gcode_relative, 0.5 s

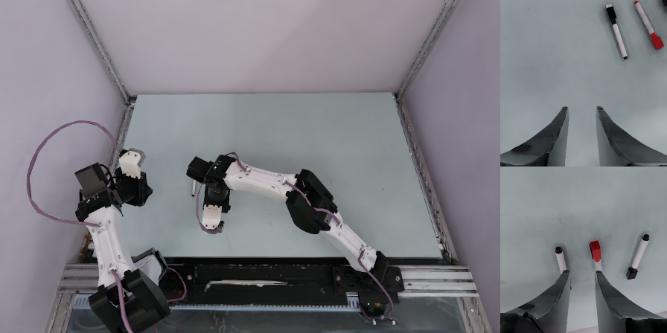R 260 152 61, 2 20 -98, 3 98 20, 26. L 232 352 165, 74 -26 -63, -32 -95 1, 25. Camera -178 5 974, 51 3 -86, 1 -100 -3

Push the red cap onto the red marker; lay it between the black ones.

T1 G91 G1 X-7.7 Y-14.6 Z-0.7 A-1.2 B0.8 C0.1 S26.6
T2 G91 G1 X0.0 Y0.0 Z0.0 A0.0 B0.0 C0.0 S26.2
